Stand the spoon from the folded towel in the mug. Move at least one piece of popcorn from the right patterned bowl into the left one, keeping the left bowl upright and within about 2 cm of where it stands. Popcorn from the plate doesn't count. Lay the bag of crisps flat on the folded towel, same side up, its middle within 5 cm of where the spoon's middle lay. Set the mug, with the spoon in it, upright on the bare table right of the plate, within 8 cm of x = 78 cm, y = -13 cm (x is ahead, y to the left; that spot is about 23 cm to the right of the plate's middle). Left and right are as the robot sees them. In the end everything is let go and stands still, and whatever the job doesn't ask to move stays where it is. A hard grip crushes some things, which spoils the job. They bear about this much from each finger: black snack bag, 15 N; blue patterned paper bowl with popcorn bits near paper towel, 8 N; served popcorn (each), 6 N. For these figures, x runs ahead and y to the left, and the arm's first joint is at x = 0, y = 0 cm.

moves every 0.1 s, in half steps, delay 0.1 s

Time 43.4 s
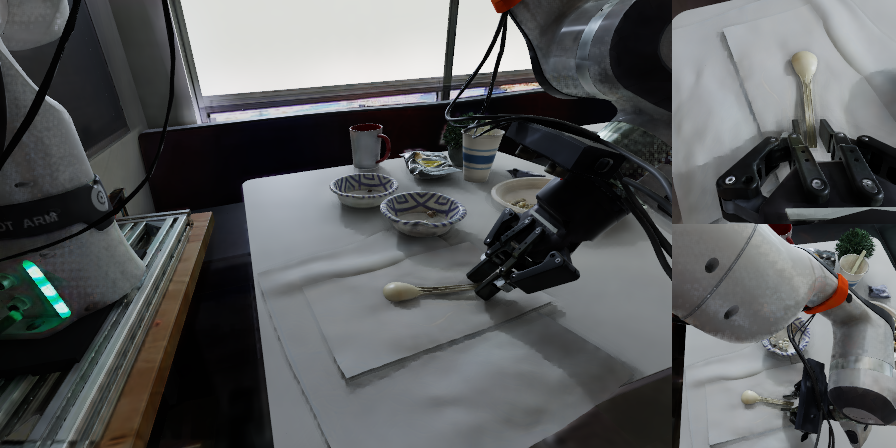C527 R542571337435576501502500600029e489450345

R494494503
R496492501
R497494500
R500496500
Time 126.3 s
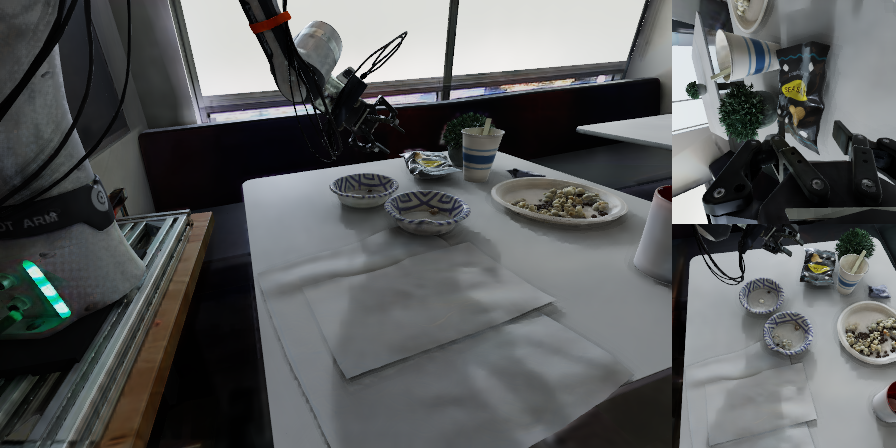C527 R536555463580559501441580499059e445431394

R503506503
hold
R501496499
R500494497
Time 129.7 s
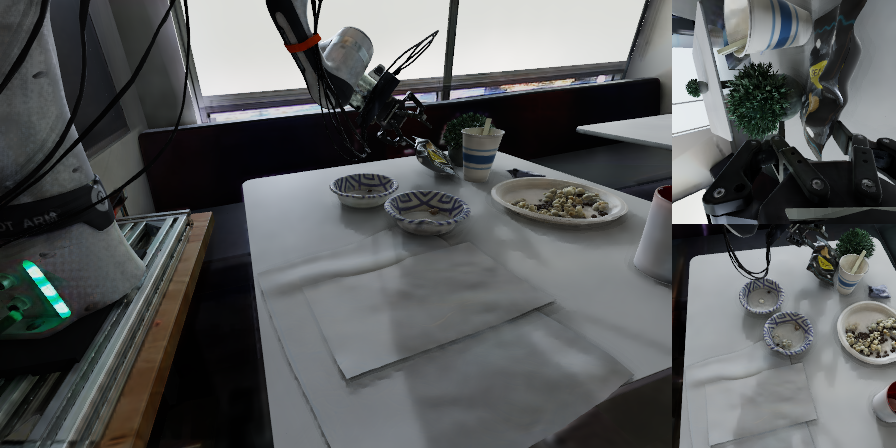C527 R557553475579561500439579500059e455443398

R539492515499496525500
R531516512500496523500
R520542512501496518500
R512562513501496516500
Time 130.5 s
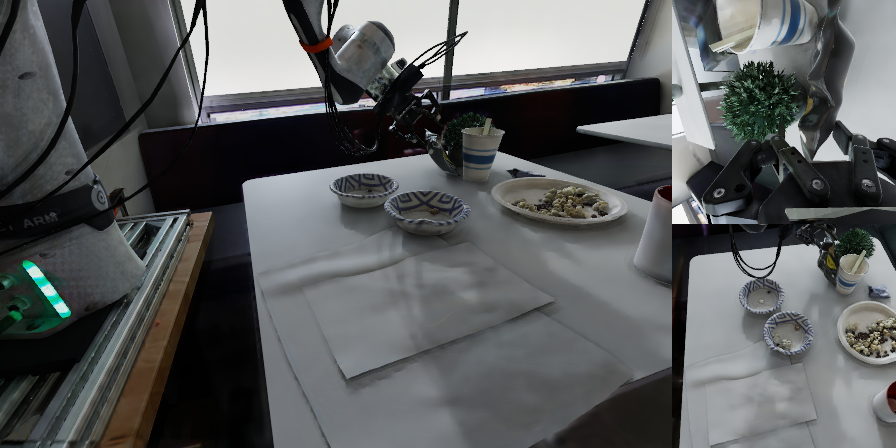C527 R563556475570571499429570499059e463447395

R510526516503498506500
R508518514503498506500
R505516511503498506500
R505518511503498506500
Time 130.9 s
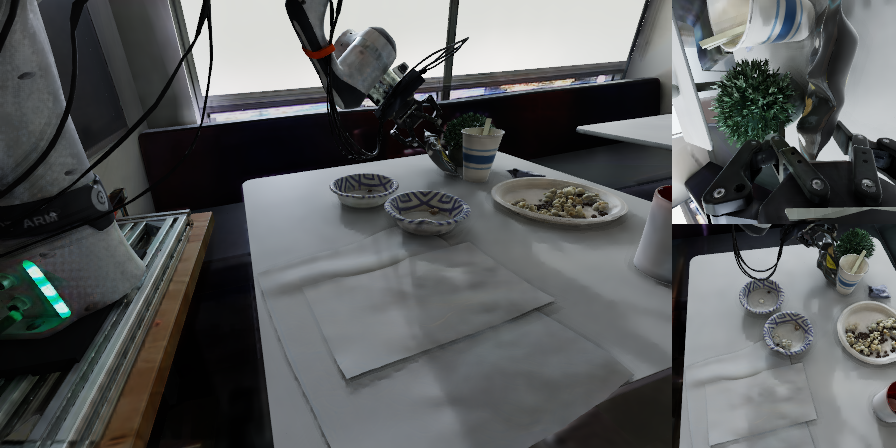C527 R564558476570572499428570499059e464450395

R504516510503498506500
R504514507
R501508504
hold
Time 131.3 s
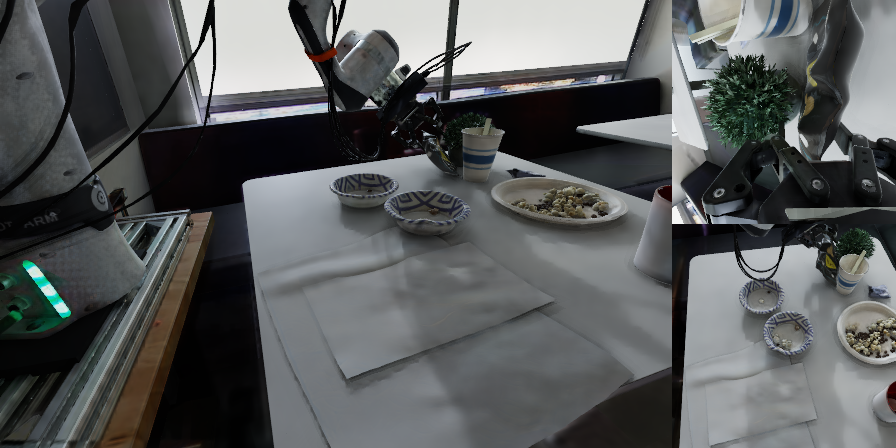C527 R565560477568573500427568500059e465451395

hold
R497496500
R499496499
R497498497
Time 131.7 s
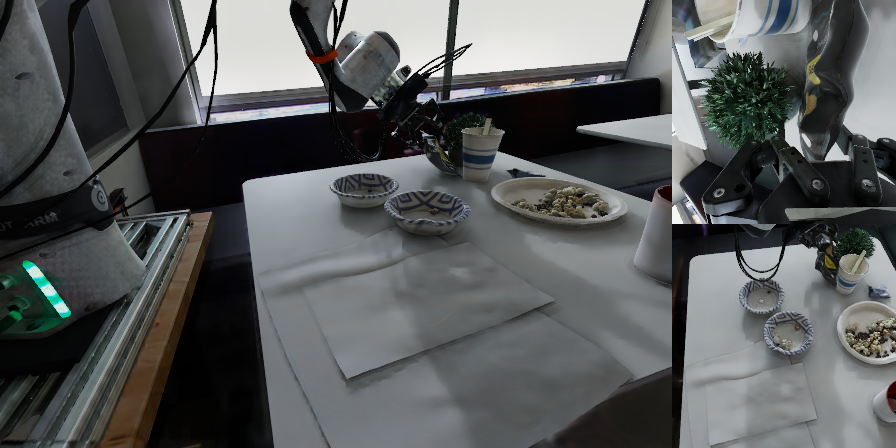C527 R565560477568573501427568500059e465452395

R497498497
R497498497
R497498497
R497498497
R499498496
R499498496499500499478
R499498496499500499478
R499498496499500499482
R497498497499500499492
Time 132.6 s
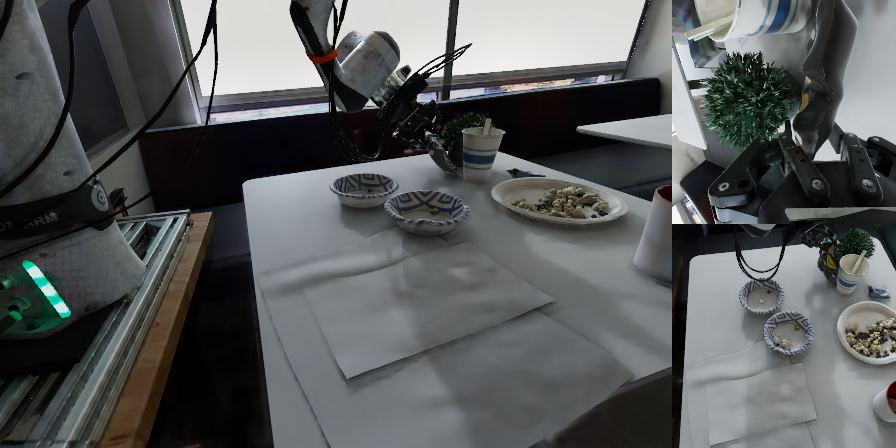C527 R565560477568573501427568500037e465452395

R499498496
R499498496
R499498496
R499498496
R500496497
R500496497
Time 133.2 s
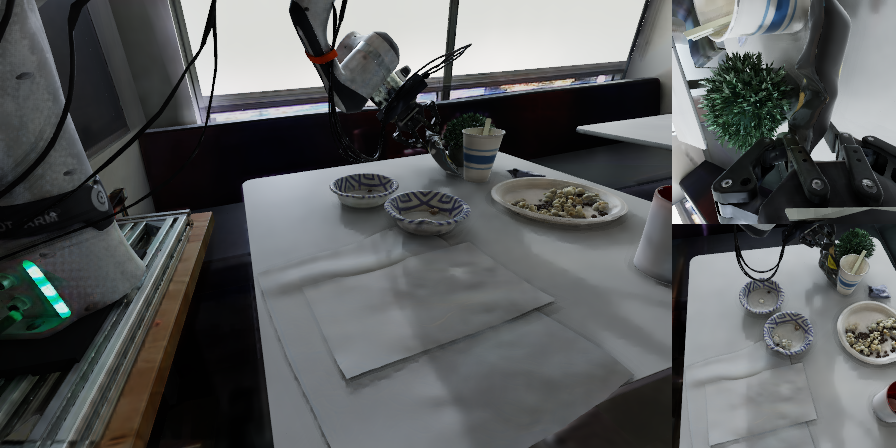C527 R565560477568573501427568499038e465452395

R500496497
R487482498
R476468498
R453442498
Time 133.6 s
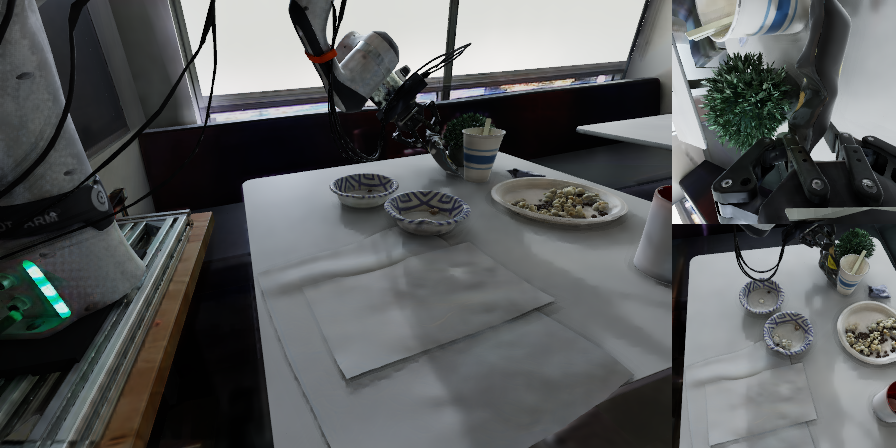C527 R564559477568573501427568499038e464450395

R435424496
R435426493
R441436490
R461462488
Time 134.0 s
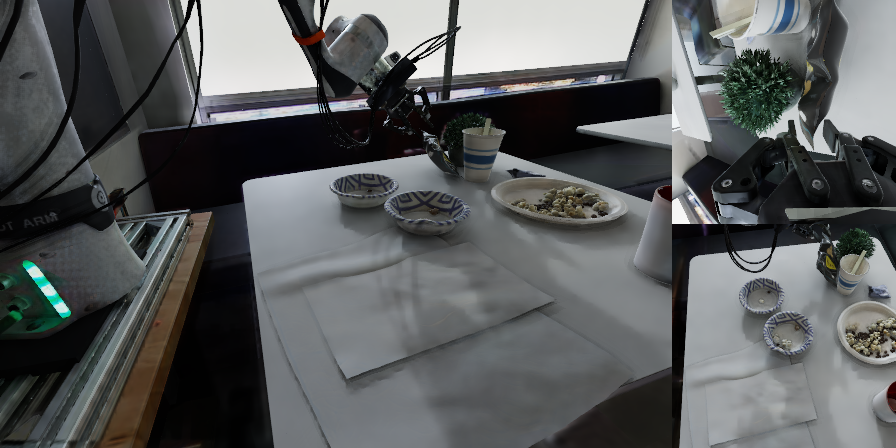C527 R557550478569573501427569498038e460443394

R476484487
R487498490
R494506494
R499506499
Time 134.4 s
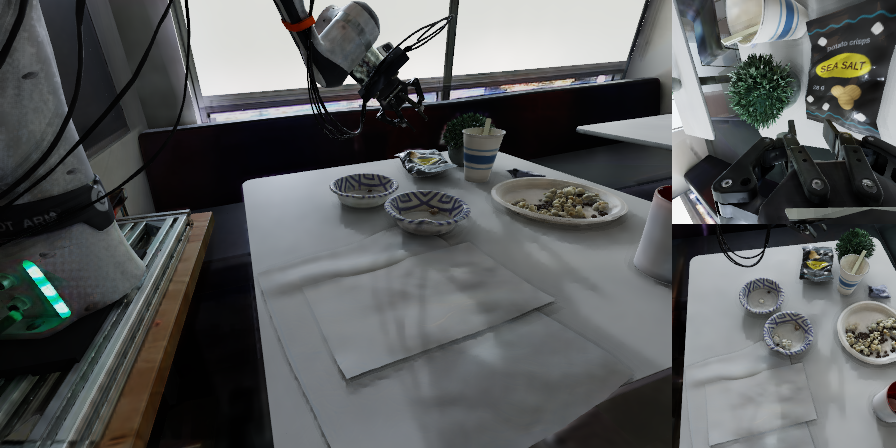C527 R554546477569573501427569498038e457438392

R500502500
hold
hold
hold
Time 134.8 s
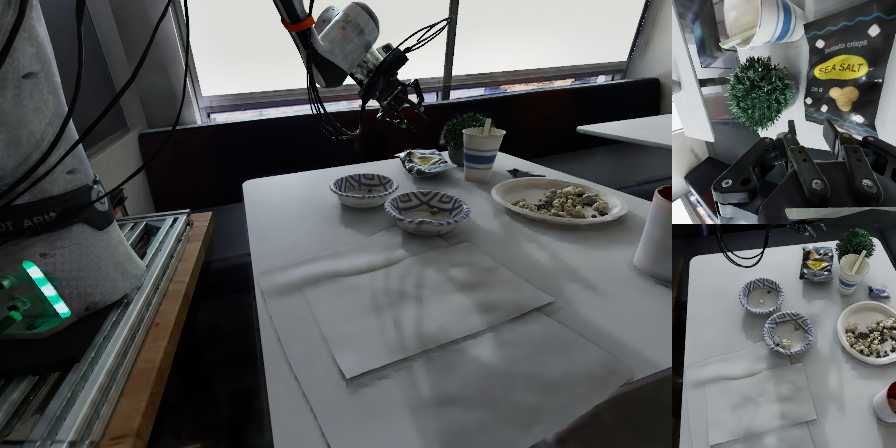C527 R554547476569573500427569499038e457438392

hold
hold
hold
hold
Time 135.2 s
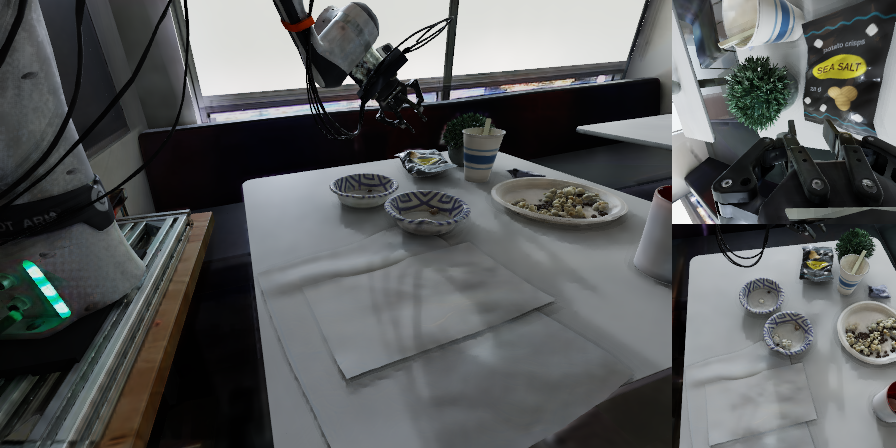C527 R553547477568573500427568499038e458438392

R503500503
R503498503
R501498504
R486510494500496494522
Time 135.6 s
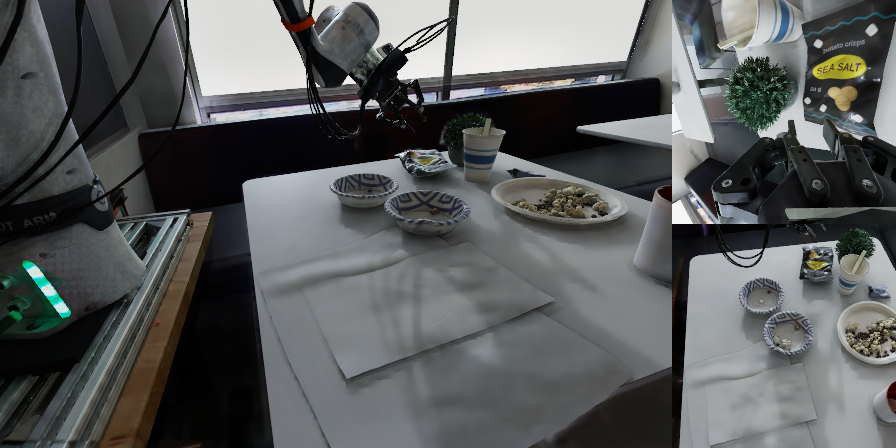C527 R553547476568573500427568500038e458438392

R471520487500494489522
R437544466500490477519
R405562450502488470509
R410576450502488468500
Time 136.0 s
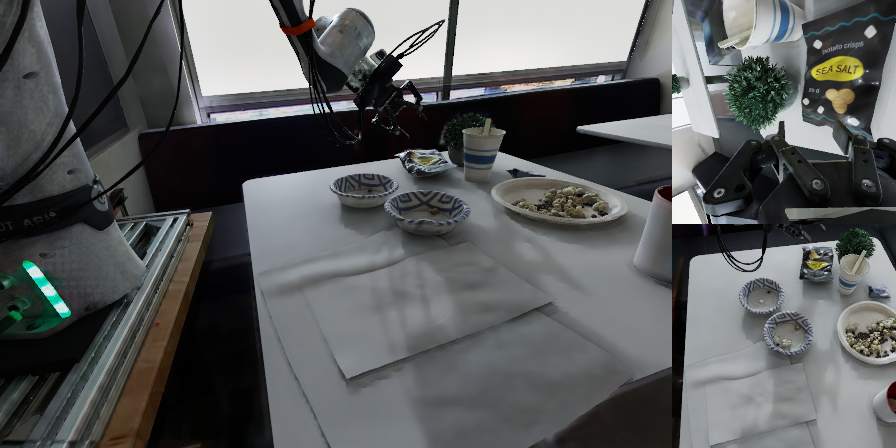C527 R551550475574567502433574497059e456438393

R427578453502492468500
R467562465502498473500
R499552479502500479500
R520540489502500487500
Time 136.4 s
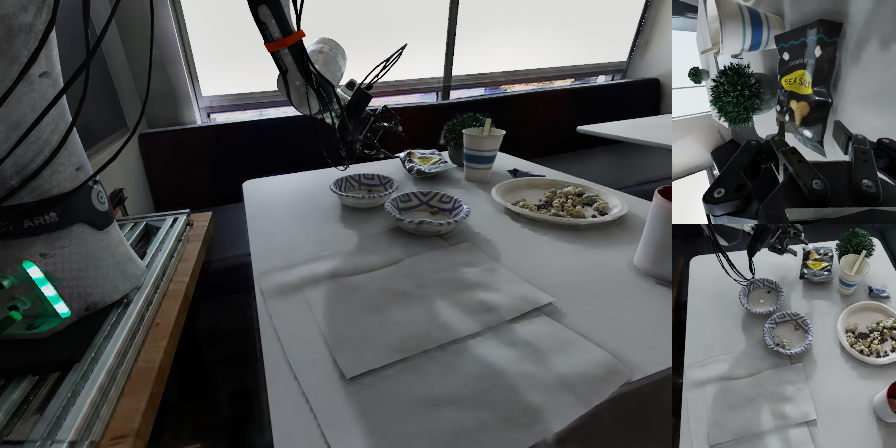C527 R540560470584555507446584495059e449438398

R530532496500500492500
R535522502
R535516508
R534516509
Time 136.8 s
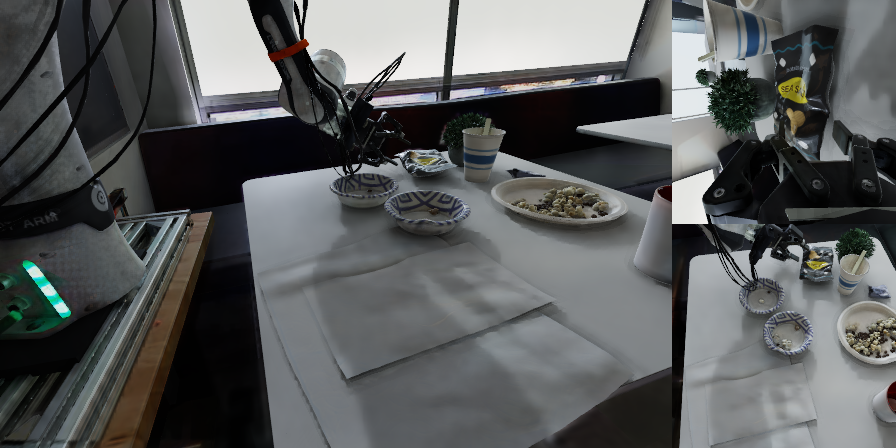C527 R543563469586551506449586496059e449441401

R534516509
R534518509
R535518508
R535520508
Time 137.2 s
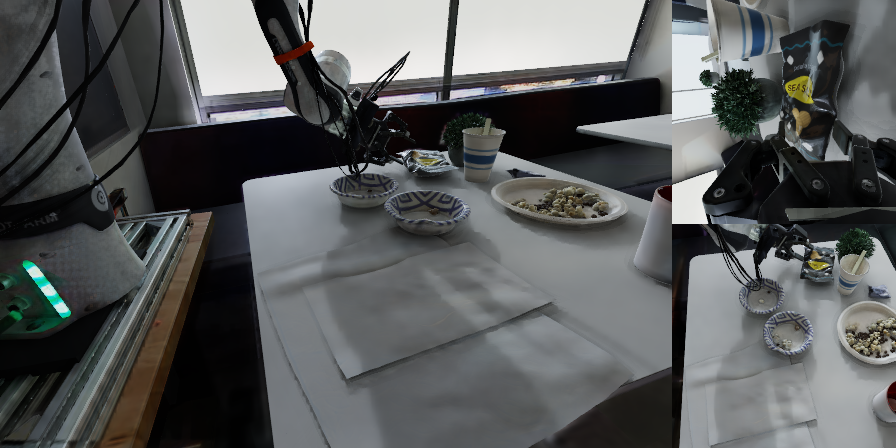C527 R547563469587549506451587497059e450443401

R532520508
R529514510497494506500
R527508513496494507500
R522496515496494510500
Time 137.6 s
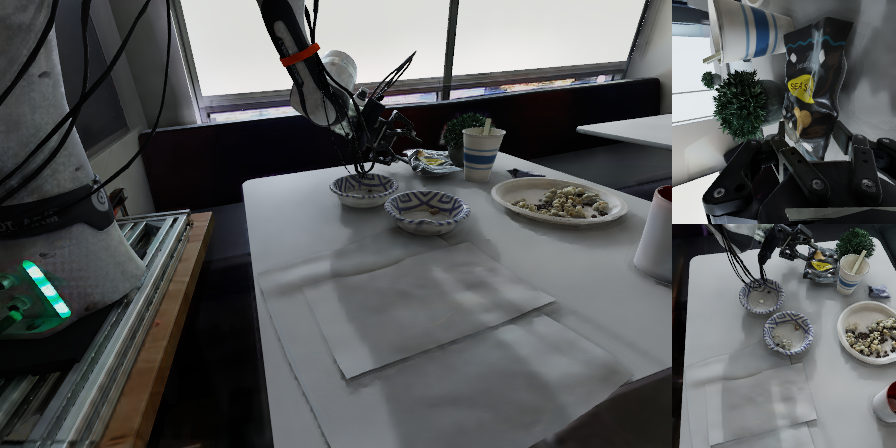C527 R551563470587549506451587498059e452445401

R517486517495496515500
R518476519495496521500
R519464520495496527500
R526458519495496530500
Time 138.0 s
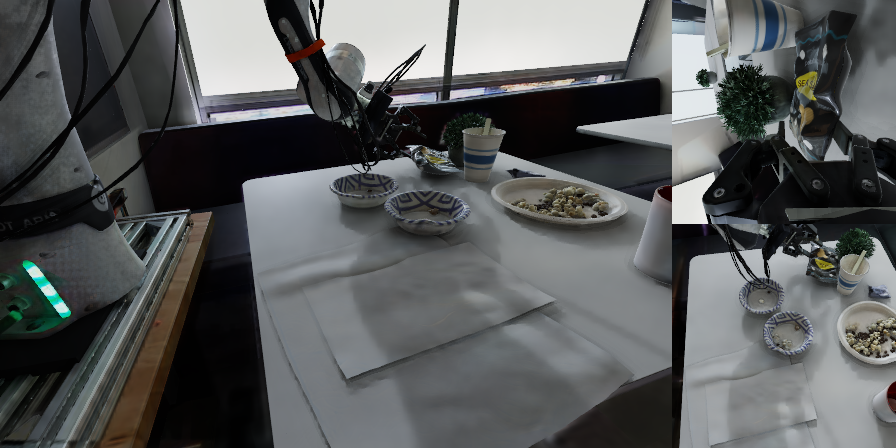C527 R554560472584553506447585497059e454444399

R532456516497496531500
R538460513497496531500
R539464512498496530500
R534492512499494525500
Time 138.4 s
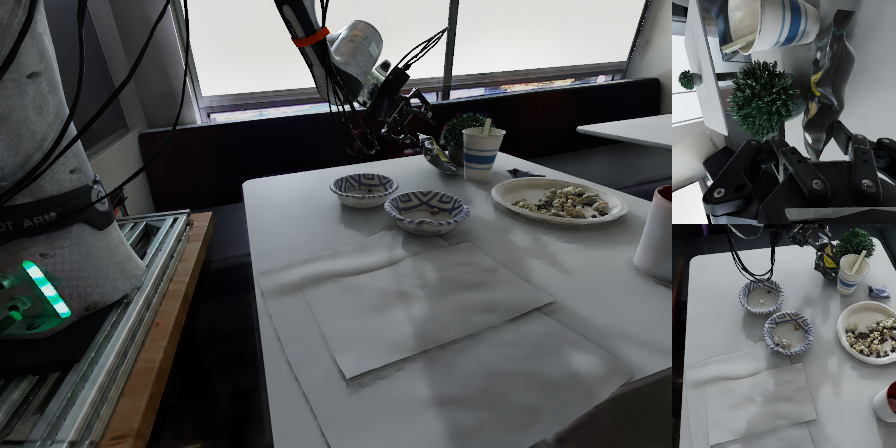C527 R559552473577564504436577496059e458442395

R527516513498494521500
R517542512500494517500
R511562514500494514500
R508570517500494511500
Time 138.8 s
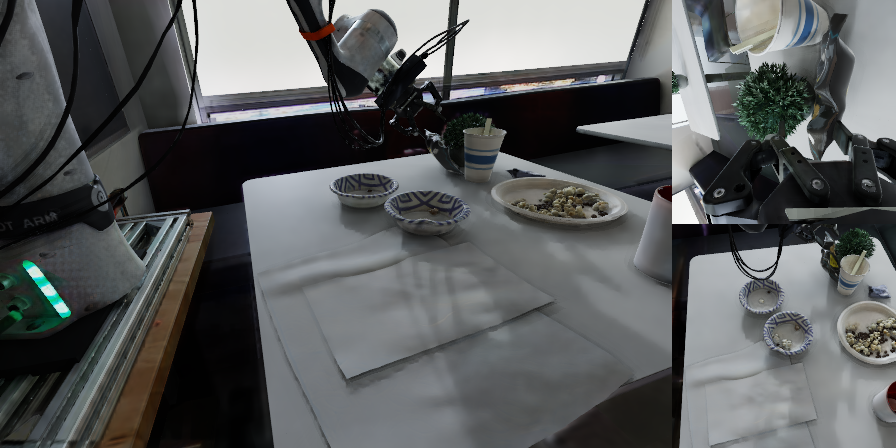C527 R563550473571570504430571496059e462442391

R511572517500494508500
R511556517501494507500
R510540519503494506500
R508524517501496504500
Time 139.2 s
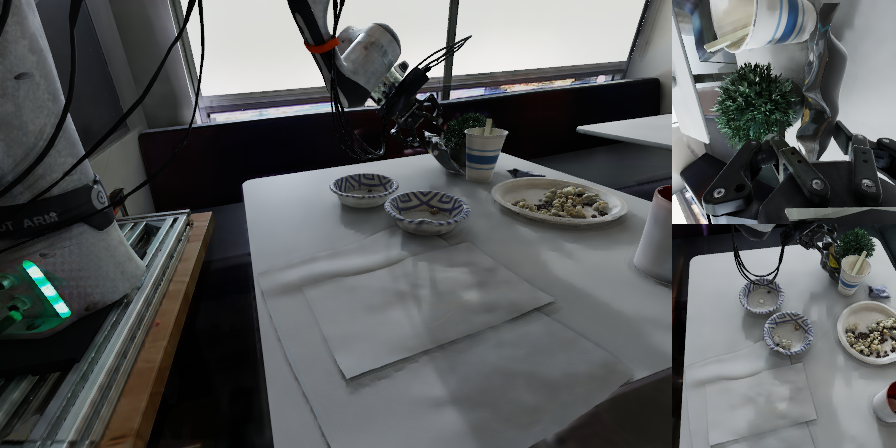C527 R564557473569572503428569495059e464446392

R505516517501496504500
R504514516501496504500
R501516513501496504500
R501516510
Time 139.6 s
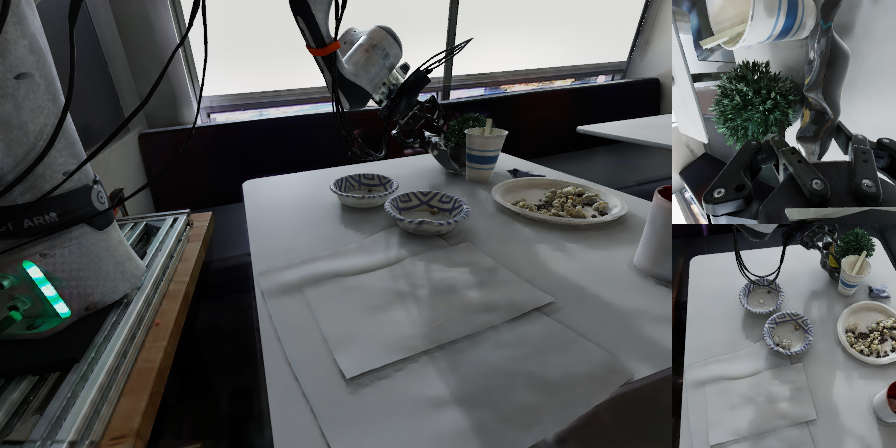C527 R565558474569572504428569495059e465448393

R501514507
R503508503
hold
hold
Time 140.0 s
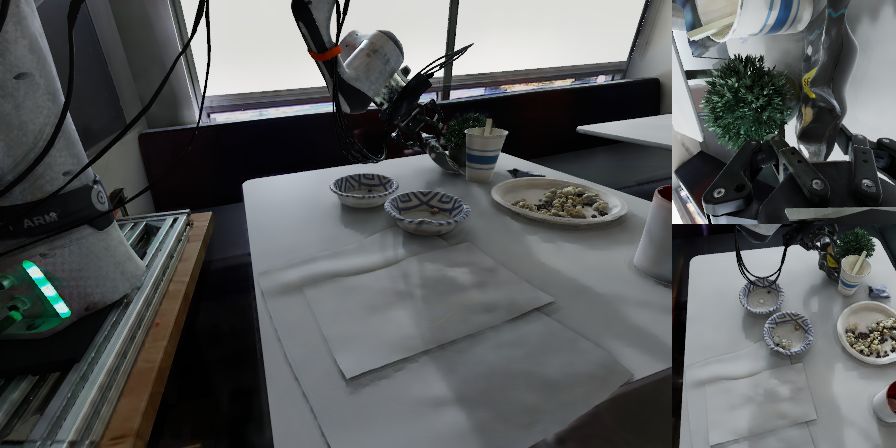C527 R565560475568574505427568494059e466449393

R501496499
R500496497
R500496497
R500496497
R499498499
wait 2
R497498500
R497498500499500499478
R497498500499500499478
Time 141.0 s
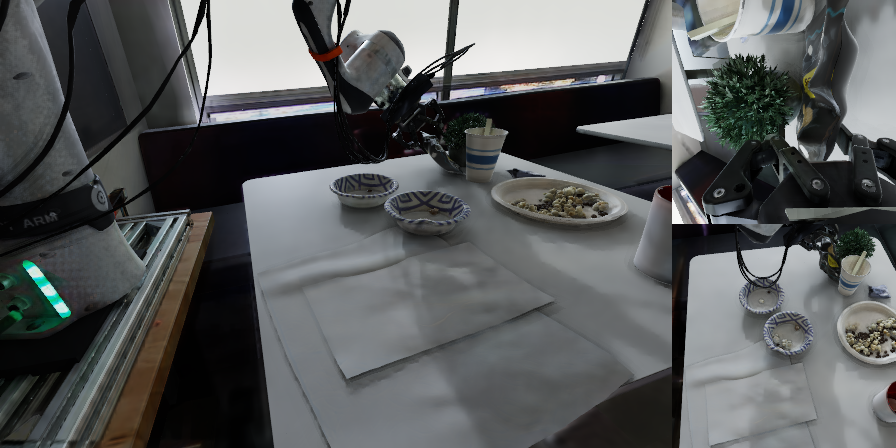C527 R565560475568573506427568494056e466450393

R497498500499500499481
R499498499500500500491
R499498496
R500498494
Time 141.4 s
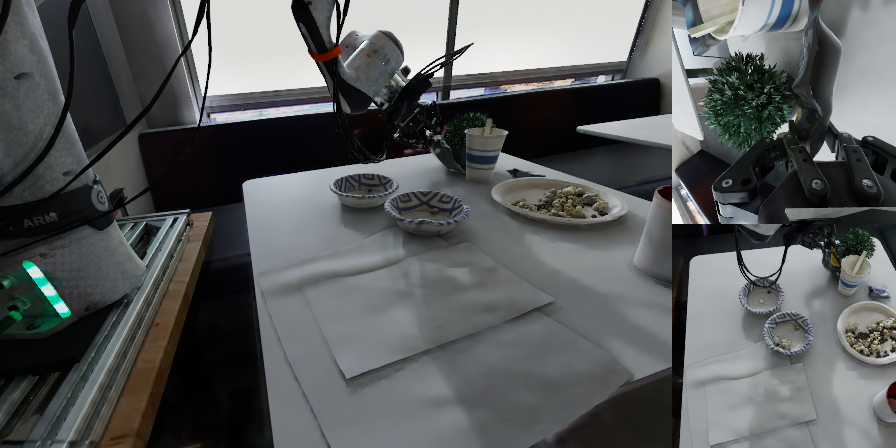C527 R565560476568573506427568494037e465449393

R499498496
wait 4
R489488497
R480478497
R465460495
R451446495
R442438492
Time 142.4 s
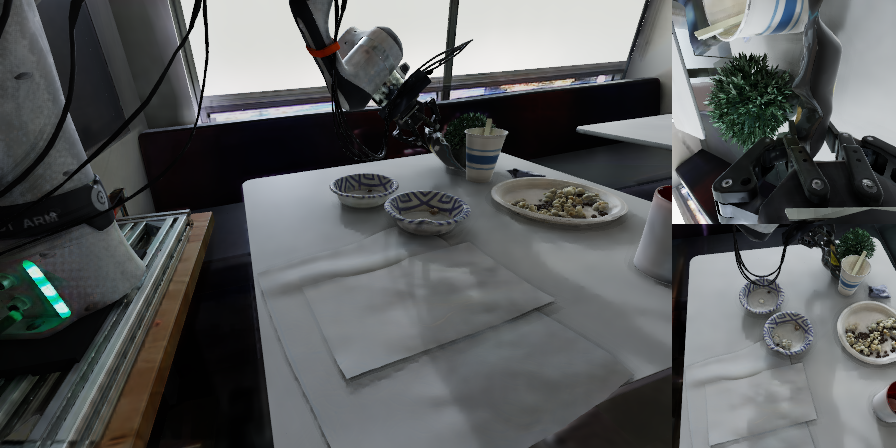C527 R563557475568573506427568494037e464447393

R438436490
R445448486
R454462484
R469480482
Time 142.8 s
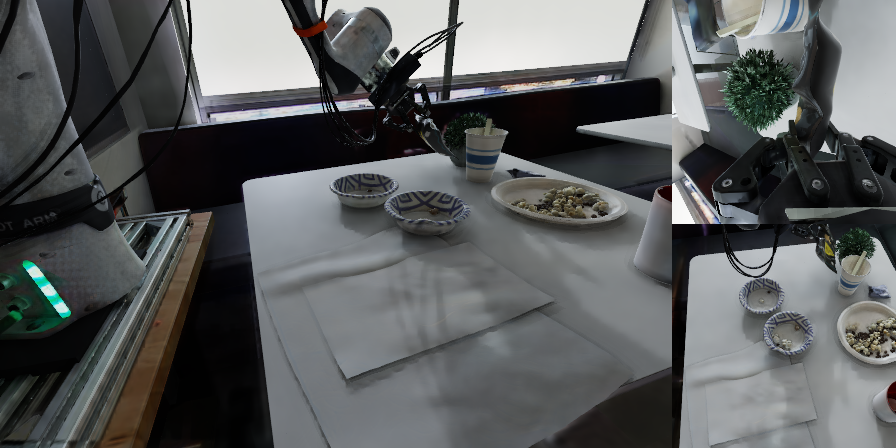C527 R557549476568573508427568493037e460439391

R480492485
R487498490
R492500494
R493500496
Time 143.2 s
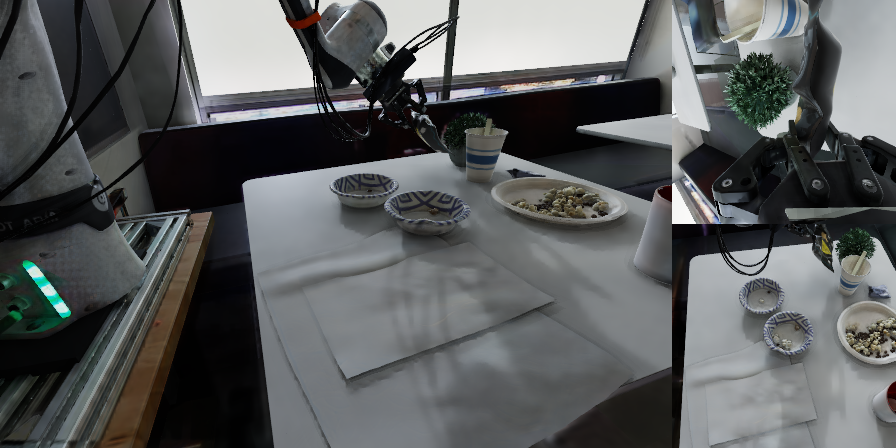C527 R554547475567574508427568493037e459436390

R494500497
R494498497
R494498500
hold
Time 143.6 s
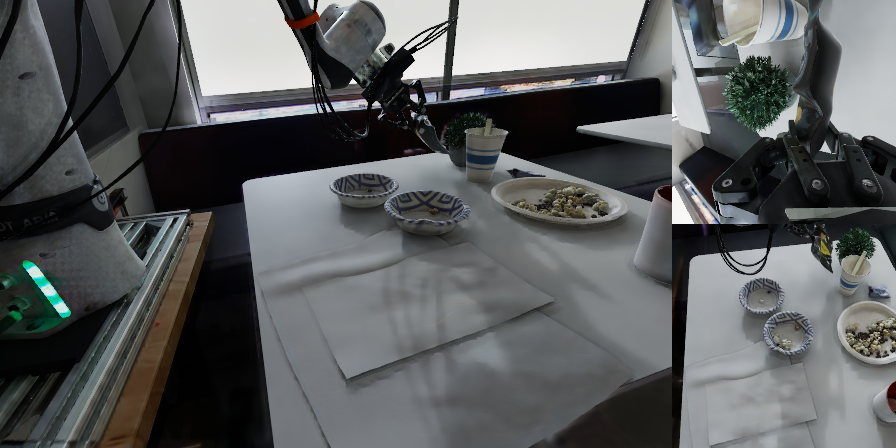C527 R554547474568573506427568494037e458436390

hold
hold
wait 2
R496496484499504499500
R491490467499508496500
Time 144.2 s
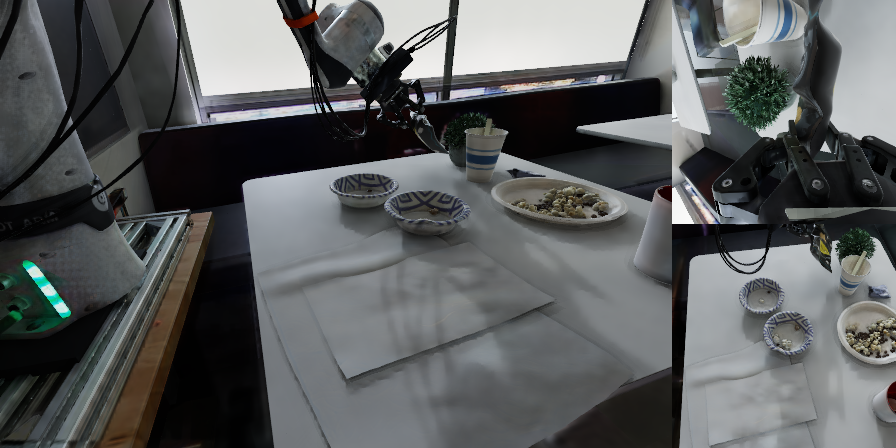C527 R553547474568573505427568494037e458435389

R479478437497516491500
R468468412497522486500
R460458380496528482500
R453454356496532482500
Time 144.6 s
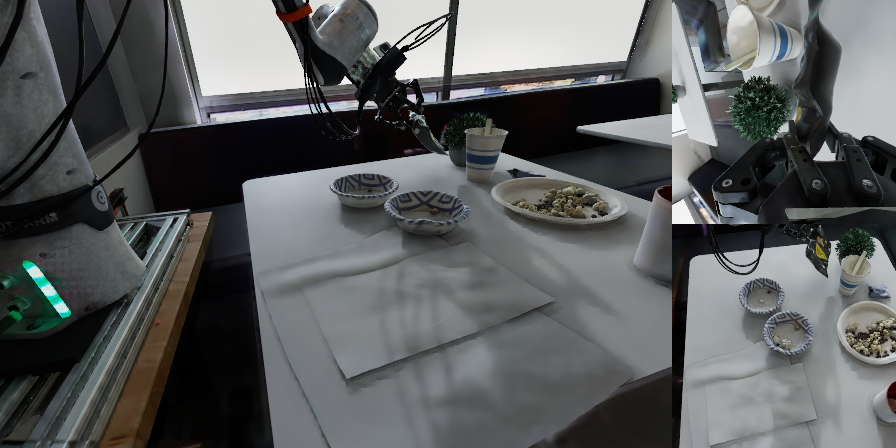C527 R551545466571571498429571500037e455431388

R454458339496530482500
R457462331498528483500
R464472327497524486500
R470482327497522489500
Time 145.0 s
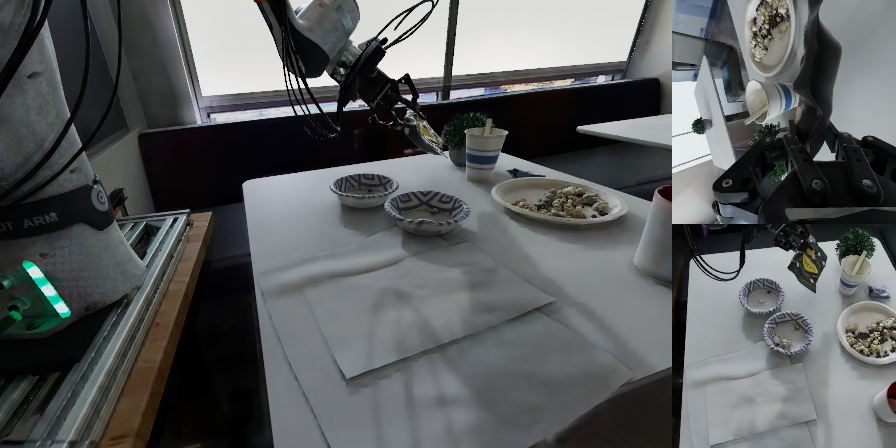C527 R546541444575564485437577509037e448421382

R475488330499518490500
R481492333499516490500
R484494336500514492500
R485494337500514492500
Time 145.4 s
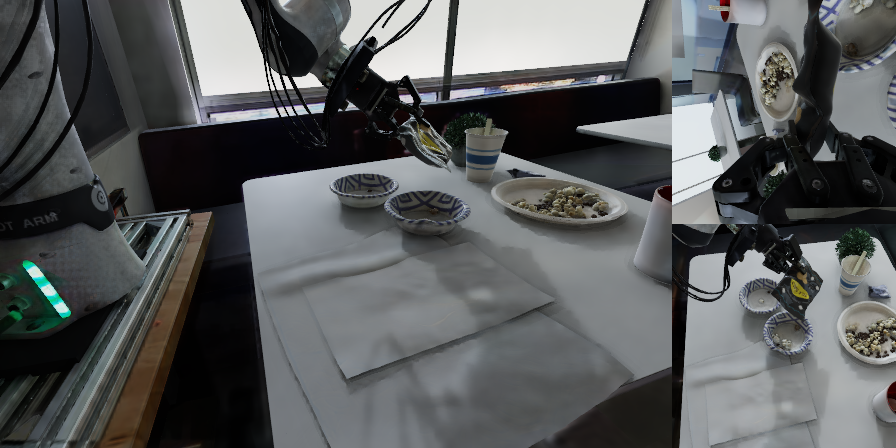C527 R542540418577559475443581514037e444414374

R486494338500514492500
R488494337500514492500
R489494339502514493500
R491494340502514493500
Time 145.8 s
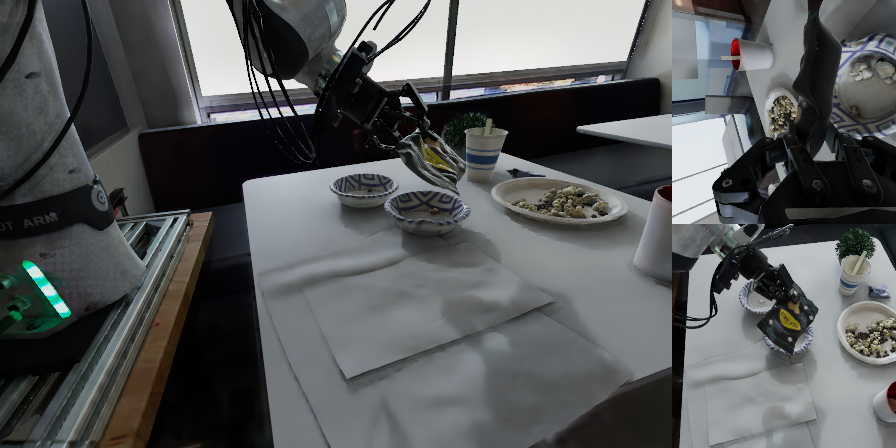C527 R540541393577555468448583518037e442410366

R490496343502514493500
R492498344502514490500
R492514358500510492500
R494532373502510493500
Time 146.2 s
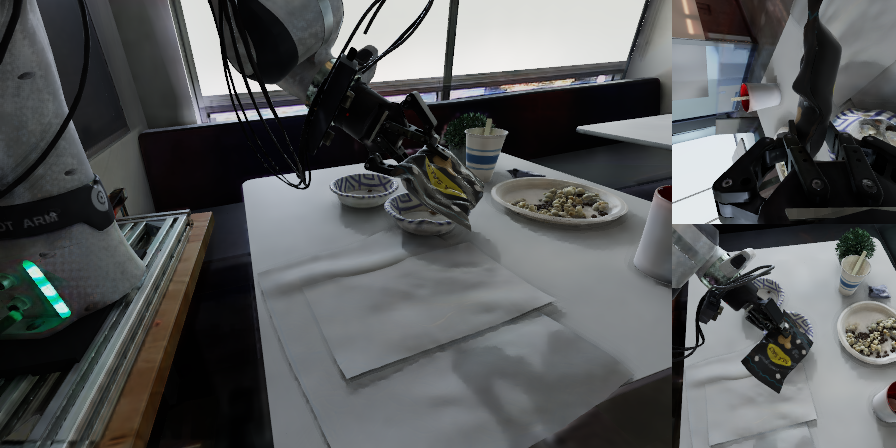C527 R538542368576552461453585522037e441408359

R498558402501506496500
R503578428
R509590455
R513596471
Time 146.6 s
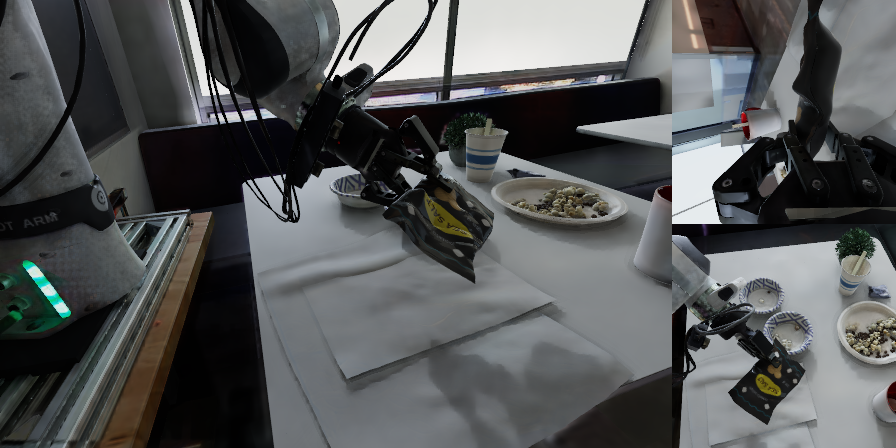C527 R535549353576551459456586525037e444408358

R520582486
R526568498
R530546505
R530530508
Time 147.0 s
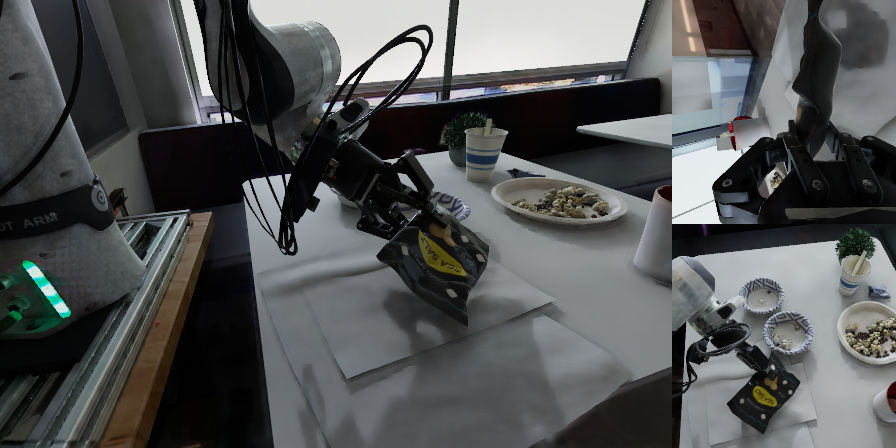C527 R533558349576550458456586524037e451414364

R528520506
R525514506
R521512505
R513510502
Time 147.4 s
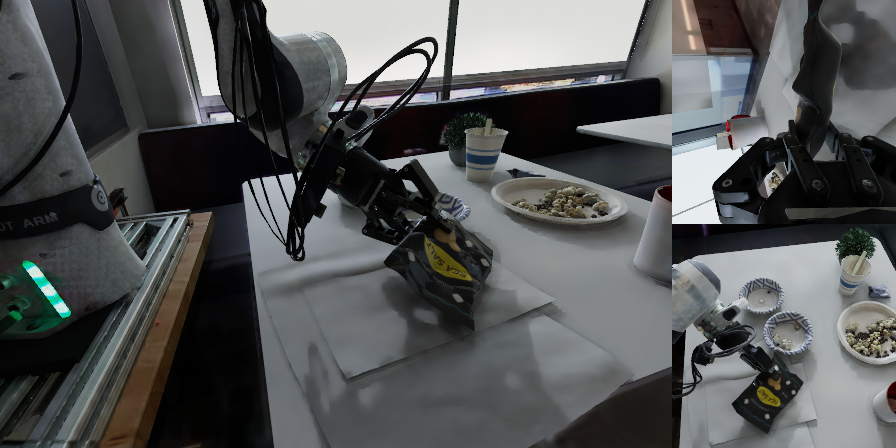C527 R536560350576550459456587524037e454416366

R506508500
R499506501
R497502503
R496500501
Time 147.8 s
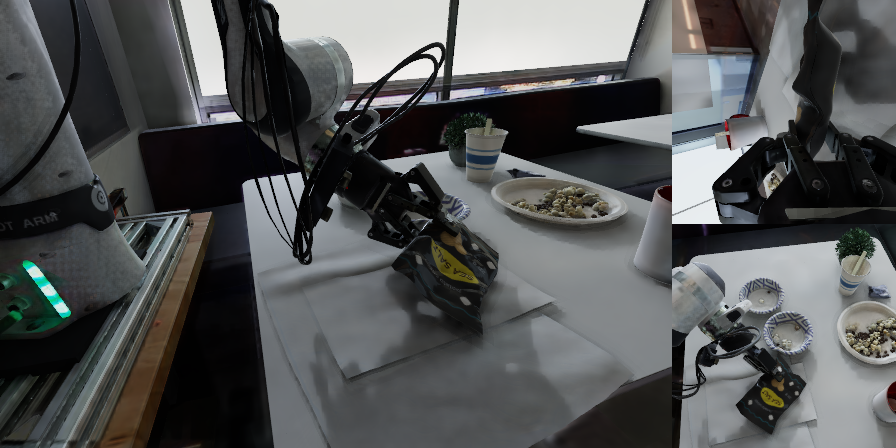C527 R537562350576549458456587523037e455417367

R496498501
hold
R497496500
R499496499
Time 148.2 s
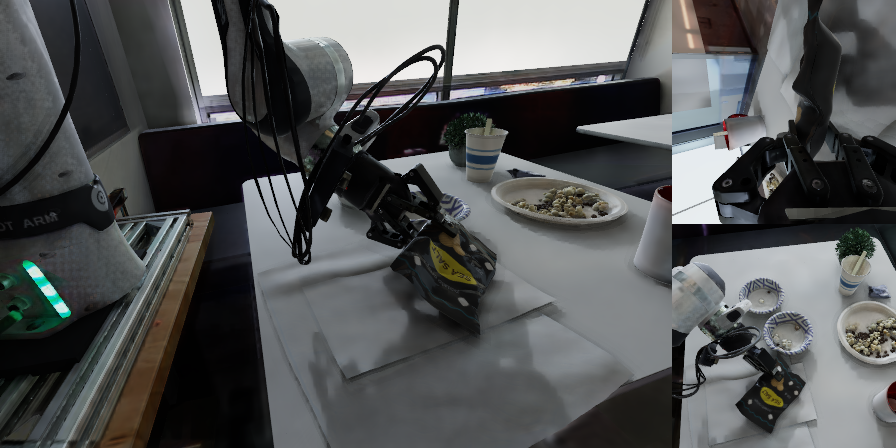C527 R537562350576550459456587524037e455417367

R499496499
R499496499
R499496499
R499496499500500500518
R499496499500500500518
R499496499500500500516
R499496499500500500506
